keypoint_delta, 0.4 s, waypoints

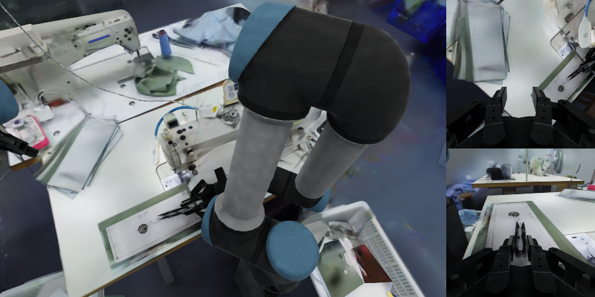R -113 785 277, -92 27 -30, -31 0 95, 18. L -477 519 323, 25 95 16, 94 -20 -28, 38. Camera 810, 0 85 53, 100 0 0

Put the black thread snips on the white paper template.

R500499500505501485495501515 L500500500496501501504499498
